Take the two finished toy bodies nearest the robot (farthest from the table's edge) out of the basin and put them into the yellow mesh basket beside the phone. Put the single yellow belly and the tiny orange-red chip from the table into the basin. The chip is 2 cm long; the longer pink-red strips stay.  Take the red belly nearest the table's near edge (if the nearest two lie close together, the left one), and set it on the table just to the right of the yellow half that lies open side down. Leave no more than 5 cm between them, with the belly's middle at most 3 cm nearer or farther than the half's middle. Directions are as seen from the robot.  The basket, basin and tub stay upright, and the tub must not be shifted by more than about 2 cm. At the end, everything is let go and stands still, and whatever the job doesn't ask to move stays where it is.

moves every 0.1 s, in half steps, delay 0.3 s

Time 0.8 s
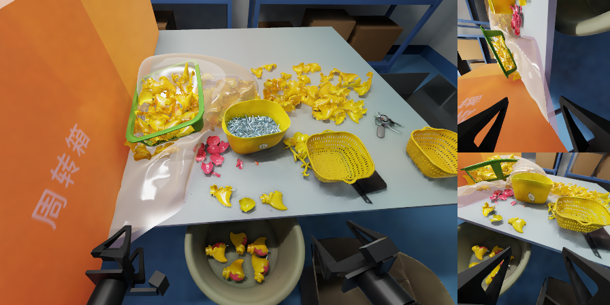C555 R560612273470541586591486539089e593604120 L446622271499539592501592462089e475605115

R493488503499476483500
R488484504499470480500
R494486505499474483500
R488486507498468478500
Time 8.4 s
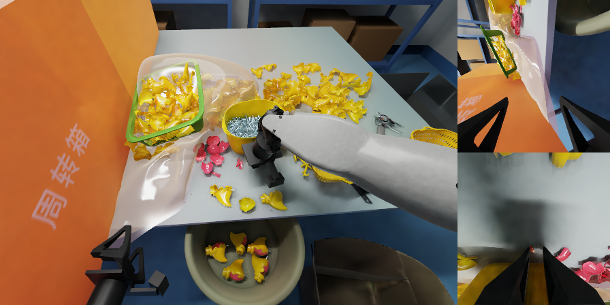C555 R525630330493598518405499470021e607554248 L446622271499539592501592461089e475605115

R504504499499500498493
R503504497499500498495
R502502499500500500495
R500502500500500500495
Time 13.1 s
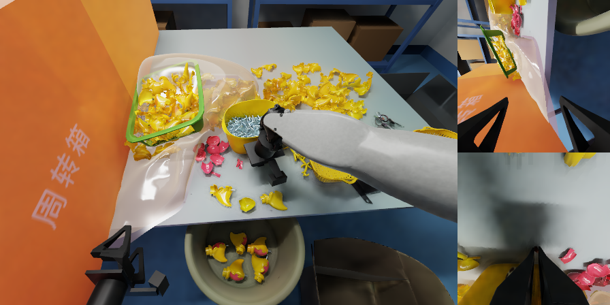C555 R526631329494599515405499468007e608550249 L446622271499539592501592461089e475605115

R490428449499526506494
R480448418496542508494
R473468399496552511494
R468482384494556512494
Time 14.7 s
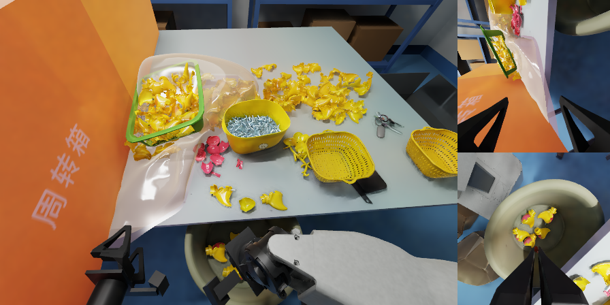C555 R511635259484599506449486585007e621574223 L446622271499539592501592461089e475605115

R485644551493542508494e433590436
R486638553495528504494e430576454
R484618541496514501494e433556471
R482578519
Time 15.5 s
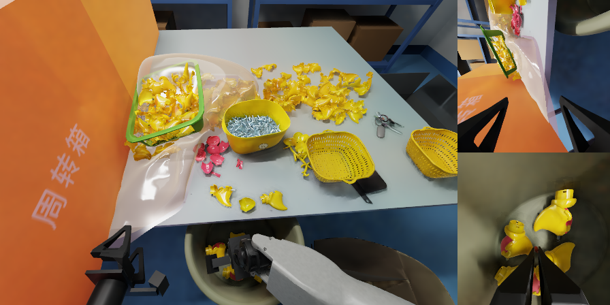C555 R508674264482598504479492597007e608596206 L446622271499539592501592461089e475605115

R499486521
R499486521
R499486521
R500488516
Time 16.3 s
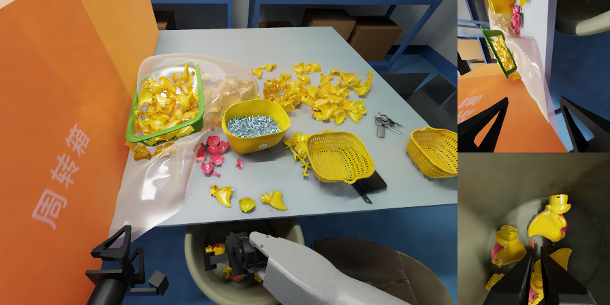C555 R506675267480598506479490597014e606597206 L446622271499539592501592461089e475605115

R502478496493494503505
R502456493486486508505
R511442481480478513529
R520444471475474517526
R526470459478478515536
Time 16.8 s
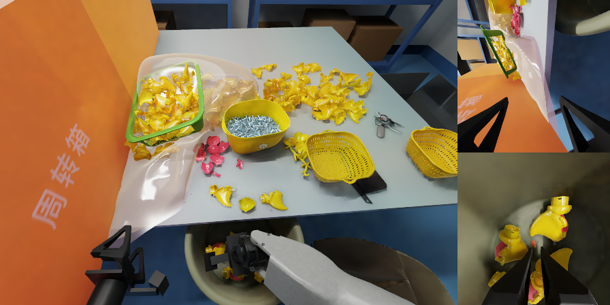C555 R506673265478598500476494597017e607596207 L446622271499539592501592461089e475605115

R525494457485484510524
R513504469491492505513
R504506479
R500504490
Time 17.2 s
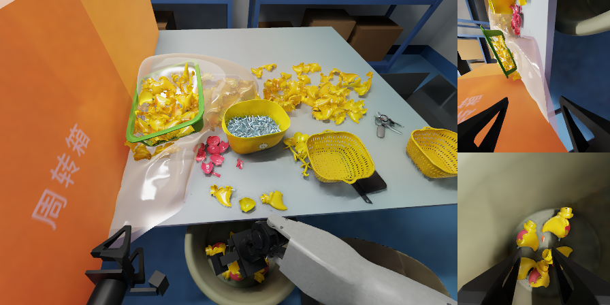C555 R509663261469593483461504592058e613591209 L446622271499539592501592461089e475605115

R498500494
R496500495
R496500495
R497502497
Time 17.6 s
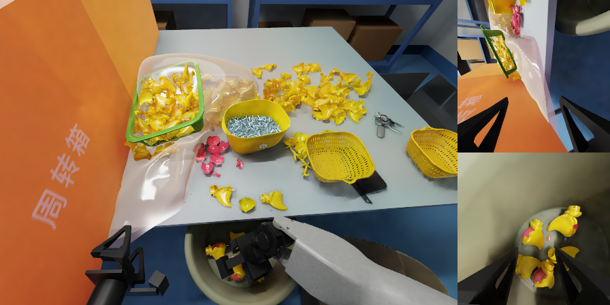C555 R511663259468593480459506591065e615591208 L446622271499539592501592461089e475605115

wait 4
R496518495
R492536491502500496500
R490544488
R493544488
R496538498
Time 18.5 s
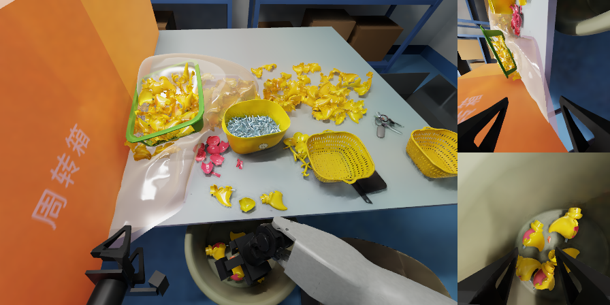C555 R511664258468593480459505591065e614591208 L446622271499539592501592461089e475605115

R498538501
R500522503
R498508501
hold
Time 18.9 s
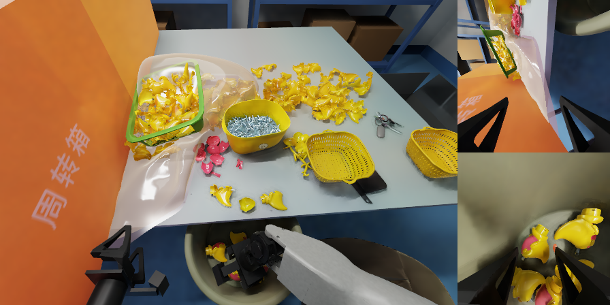C555 R509674256469593480459506591065e611594206 L446622271499539592501592461089e475605115

R501498504
hold
R501498504
hold
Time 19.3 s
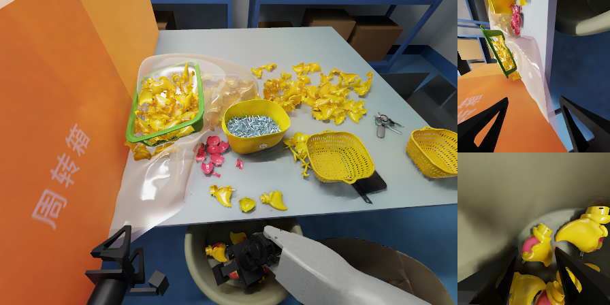C555 R509675256469593479459506591065e610595206 L446622271499539592501592461089e475605115

hold
R501508502
R500516503
R500512503500500500460
R497504500500500500460
R499502498500500500460
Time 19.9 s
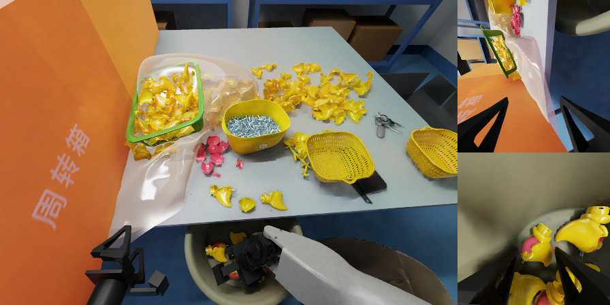C555 R509676256469593480459506591065e610595206 L446622271499539592501592461089e475605115

R499500498500500500460
R499500498500500500460
hold
hold
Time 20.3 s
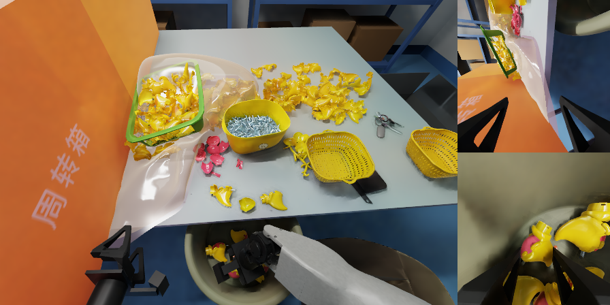C555 R509677257469593480459506591052e610595206 L446622271499539592501592461089e475605115

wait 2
R503474503
R506446508
R510410512500498500490
R518392519503496497490
R522370534507494497490
R520360535509492498490
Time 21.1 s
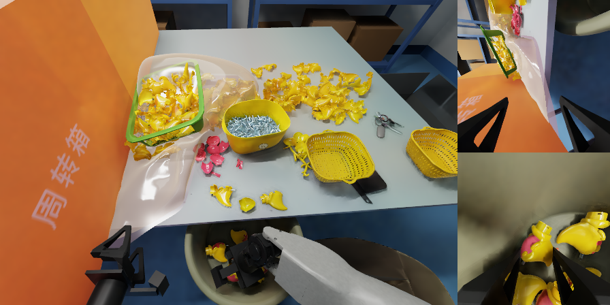C555 R509670253470593477457508590052e612593207 L446622271499539592501592461089e475605115

R525360534507492497490
R532364536507492497490
R548378554507490497490
R564390569507490497490
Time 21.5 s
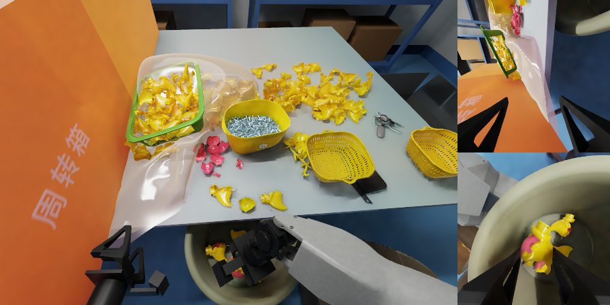C555 R512644258473594479451506587052e619584213 L446622271499539592501592461089e475605115

R580412587507490497490
R589430595507492497490
R595442596506492495490
R597446594503492495490e533432525
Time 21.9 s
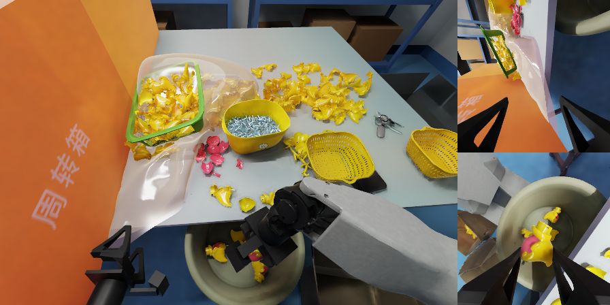C555 R522623269476595481444503583052e625574220 L446622271499539592501592461089e475605115

R595444596505492496490e530428527
R598434606507494497490
R601436603506494495490
R597442599506492495490
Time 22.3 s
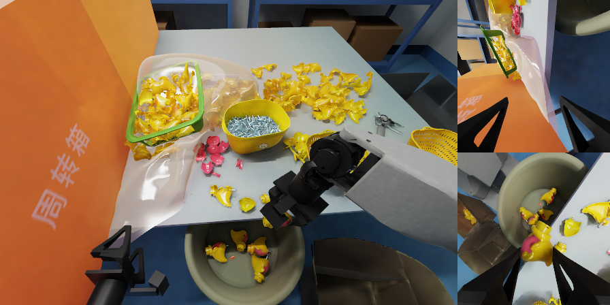C555 R537614284479596481439502579052e630564224 L446622271499539592501592461089e475605115

R595454598506492498490e510442525
R595462598506492498490e505440529
R605468608506492495490
R606474610506494495490
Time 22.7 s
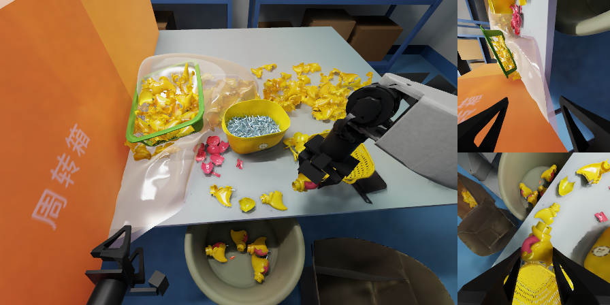C555 R555605303483597484434501575052e633554229 L446622271499539592501592461089e475605115

R583502587506494498490
R557526567504494499490e480480526
R531550539e482490519
R518562519
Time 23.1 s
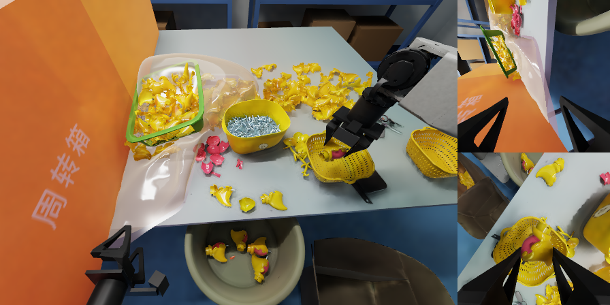C555 R578601326487598487429500571052e632546235 L446622271499539592501592461089e475605115

R506566511
R500574503
R497570497
R499566493
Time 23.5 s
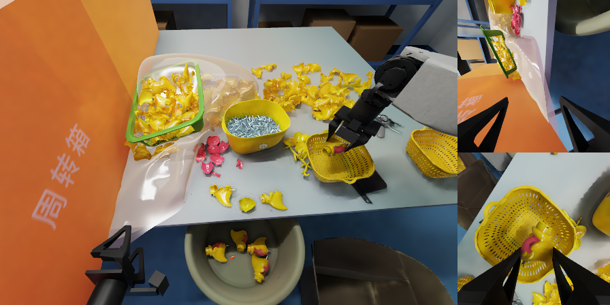C555 R582610331488599488428499569052e629546237 L446622271499539592501592461089e475605115

R500536497498500501514
R501510502500500500514
R501498502500500500513
R501494504
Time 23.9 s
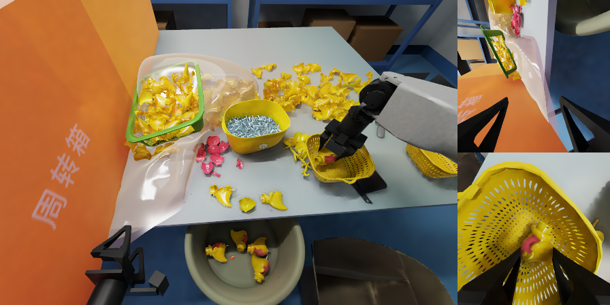C555 R582625330487598487428500569052e626551238 L446622271499539592501592461089e475605115

R500494503
R500494503
R500496503
hold
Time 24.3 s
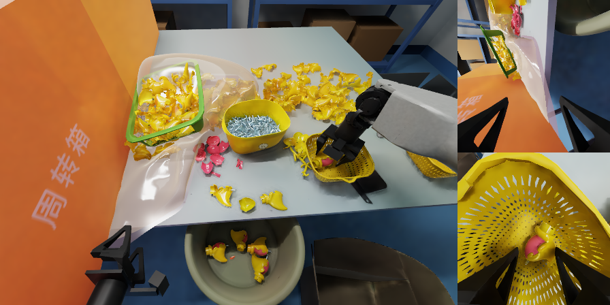C555 R582626330488598486428501569064e625552237 L446622271499539592501592461089e475605115

hold
hold
hold
R500474500
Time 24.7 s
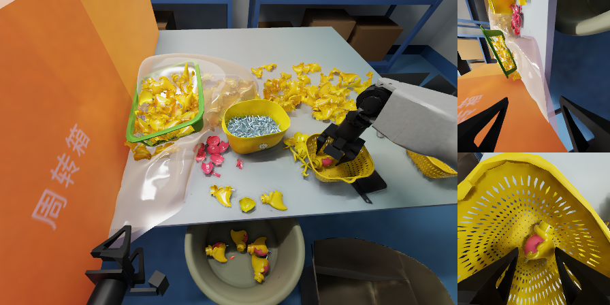C555 R582626330488598487428500569064e625551237 L446622271499539592501592461089e475605115

R500446500
R494406499
R492380499
R456410477503516500500
R417454454503530500500
R392494433500530500500e514496489
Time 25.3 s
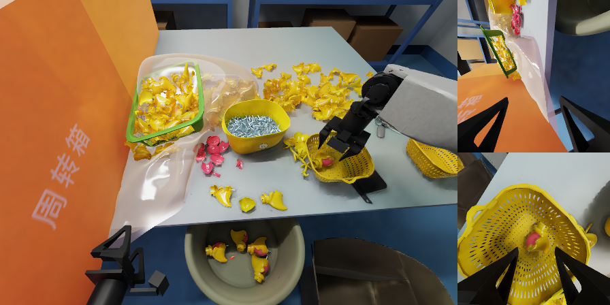C555 R580614329488598486427501568064e627548237 L446622271499539592501592461089e475605115

R386528419494528499500e505506493
R392530423496528498500
R390518434500530500500
R388520434501530502496
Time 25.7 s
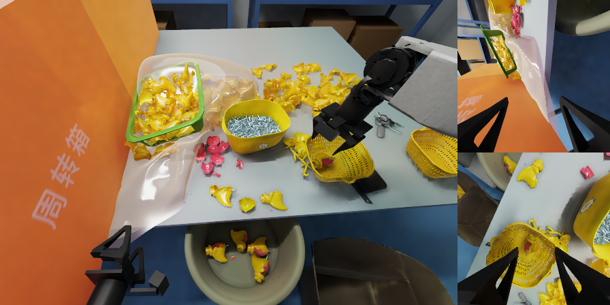C555 R561605319486599490444500583064e631545236 L446622271499539592501592461089e475605115

R382524430500528500500
R384524429498528501500
R384530426498528501500
R396542432498526501500
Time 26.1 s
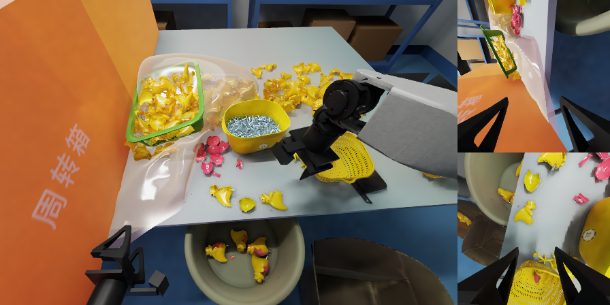C555 R540607307484599495465499594061e628549236 L446622271499539592501592461089e475605115

R405550440498522501500
R443558461497512500500
R474562480
R495540494
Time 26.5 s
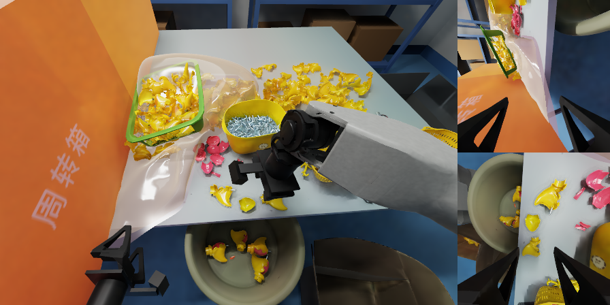C555 R522612296483598498482499598061e622556237 L446622271499539592501592461089e475605115

R507518499e498516491
R503502497
hold
R500504497
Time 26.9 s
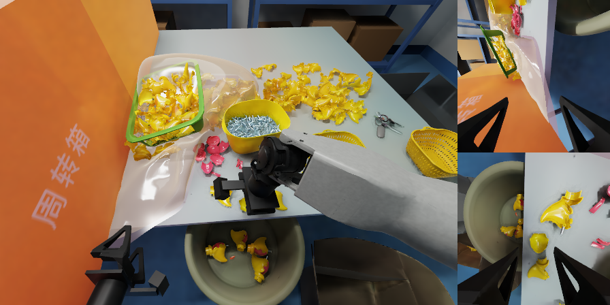C555 R516622292483599497486501599061e617563236 L446622271499539592501592461089e475605115

R500504497
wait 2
R493514503
R483526508
R484534505
R487540500
R493542495
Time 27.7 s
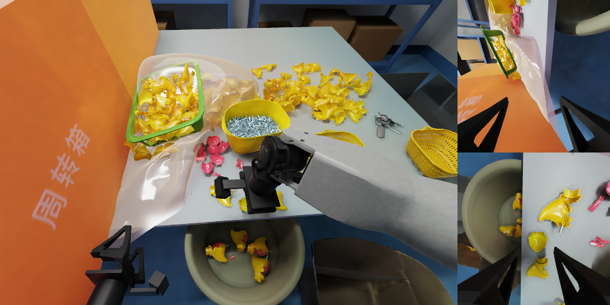C555 R515622294482598498486500599061e616565236 L446622271499539592501592461089e475605115

R497540497
R497524497500500500460
R499510498500500500460e495514494
R499504498500500500460
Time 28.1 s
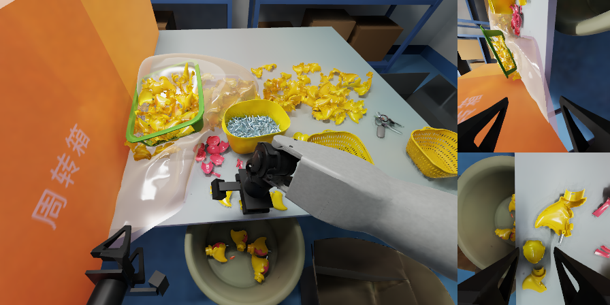C555 R514628294482598498486500599061e614567236 L446622271499539592501592461089e475605115

R499508496500500500463
R500506497500500500463
R497502497500498500463
hold
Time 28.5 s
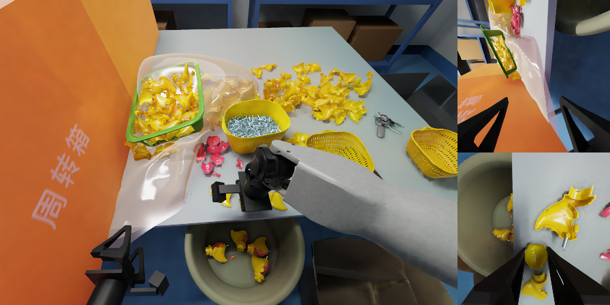C555 R514631294482598498486499599038e613569235 L446622271499539592501592461089e475605115

hold
hold
hold
R500476497
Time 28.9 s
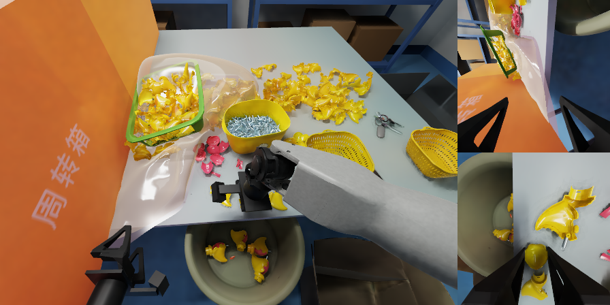C555 R514631294482598498486499599038e613569235 L446622271499539592501592461089e475605115

R500450497
R499436470497498503490
R498432450498498504490
R498458414496496508490
R495488386493492511490
R493532377489488512490e530550432
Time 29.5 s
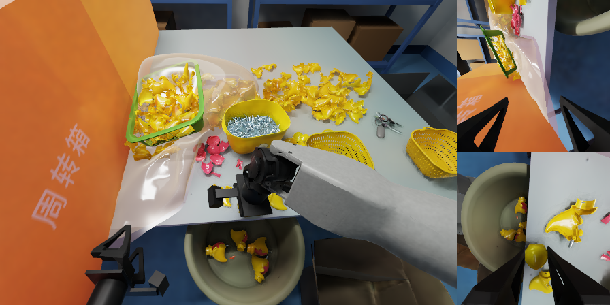C555 R512622287481598495483501599038e616568233 L446622271499539592501592461089e475605115

R496568377484488513490e523562423
R497606413486488514490e508568424
R496628441487488516490e497562433
R501638469487490513490
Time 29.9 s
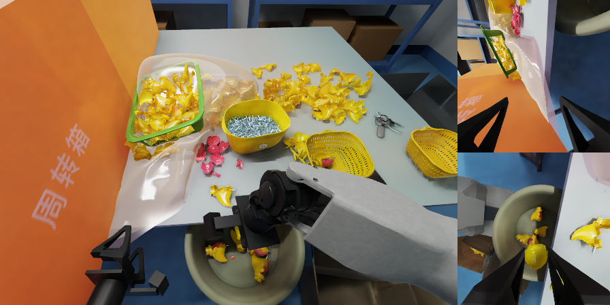C555 R510620270474596491478503597038e621571227 L446622271499539592501592461089e475605115

R504638489489492509490
R493624485492494506490
R486612483
R487596480
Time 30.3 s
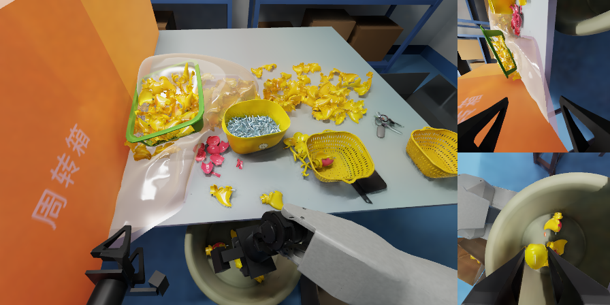C555 R510646259466592481468508595038e620582215 L446622271499539592501592461089e475605115

R487578484
R490566485
R492558493e473526483
R496532498500500500514e483518488
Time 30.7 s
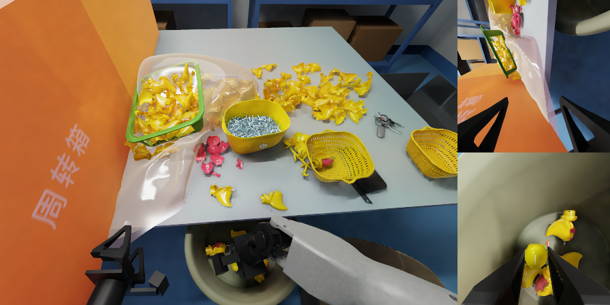C555 R507667257464591479467509594038e614590211 L446622271499539592501592461089e475605115

R496512495498500501510
R500498500498500501509
R501498504
R502496509
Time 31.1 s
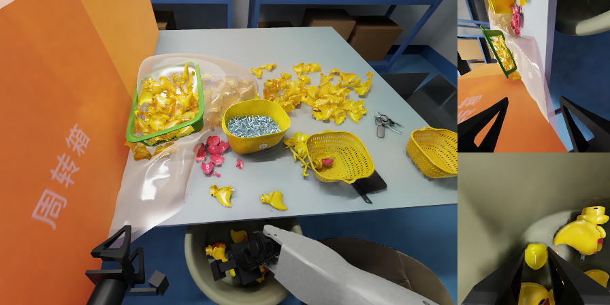C555 R506677254465591477466510594045e611593208 L446622271499539592501592461089e475605115

R501496507
R501496504
hold
hold
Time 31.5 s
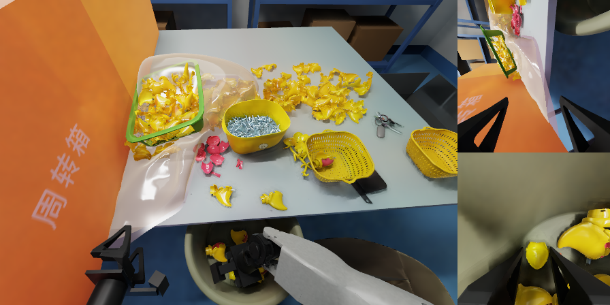C555 R506676254464591477466510594046e610594208 L446622271499539592501592461089e475605115

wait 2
R503472503503494497500
R506446508503490495500
R516436513504476492506
R524442517504464489506
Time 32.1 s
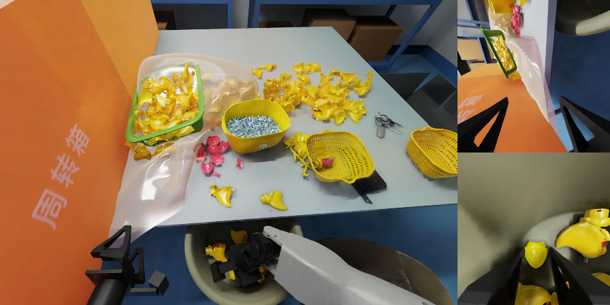C555 R506676254464591477466510593046e611593209 L446622271499539592501592461089e475605115

R527452517506452488508
R527464511506446488505
R528468509503442487507
R530470509503442487505
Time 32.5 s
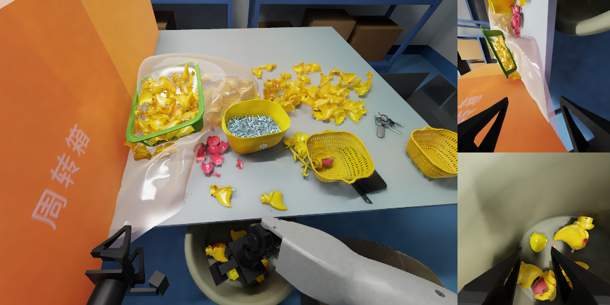C555 R510663255477593471445512583053e612586217 L446622271499539592501592461089e475605115

R526472513504444489506
R527478514504444489500
R528486513503442487500
R527490511503442487500
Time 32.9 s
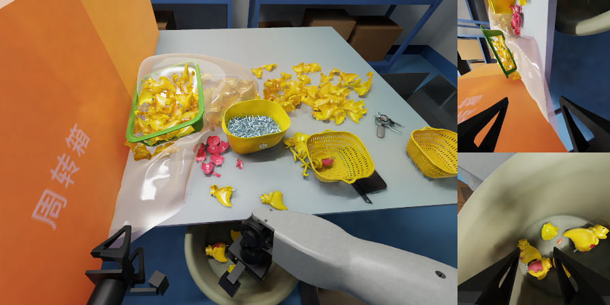C555 R517658256498594467417517554060e611579226 L446622271499539592501592461089e475605115

R526494513501442489505
R530498515501442489505e487472531
R526508513501454492500e490480523
R523516512502466493500
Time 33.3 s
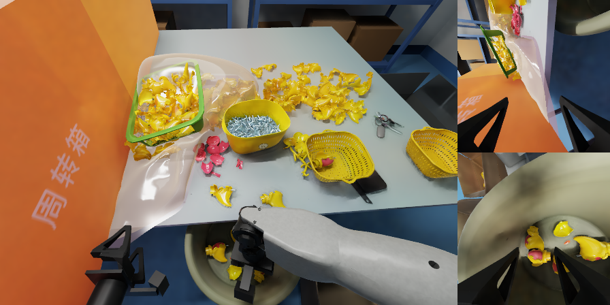C555 R524657257519594471404524516064e609574233 L446622271499539592501592461089e475605115

R515532509502480496500
R510548502500492497500
R505536496
R501518492e497518487
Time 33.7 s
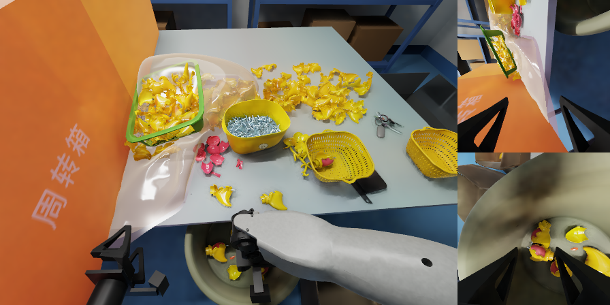C555 R528659261530593480405529491066e607572236 L446622271499539592501592461089e475605115

R499506496e501512489
R499504493
R501502494
R502502496
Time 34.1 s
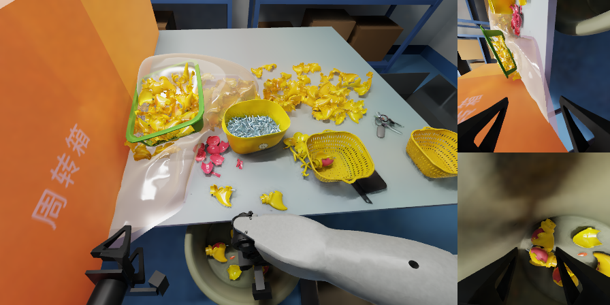C555 R529664260531593479405529490066e606573235 L446622271499539592501592461089e475605115

hold
R498518501502496499500
R497536503502492499500
R495544497500494500500
R498546488e487534477
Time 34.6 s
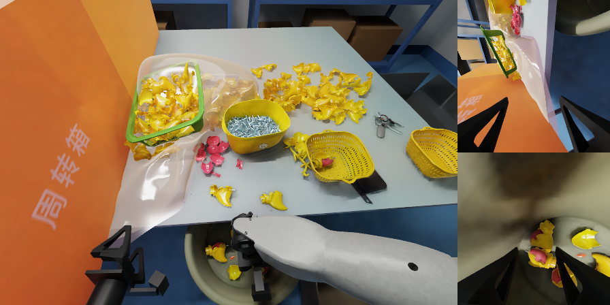C555 R529664260531593480405530490066e606575234 L446622271499539592501592461089e475605115

R502542490e490536472
R504544486
R502526490500500500460
R498510494500498500460
